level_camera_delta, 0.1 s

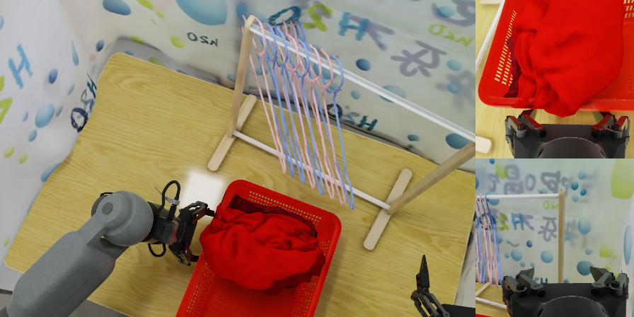R 352 878 93, 12 31 94, 99 3 -13, 89. L -60 1161 179, 52 85 2, -28 20 -94, 89. Camera 1231, 0 96 30, 100 0 0

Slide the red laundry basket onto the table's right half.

L500500500
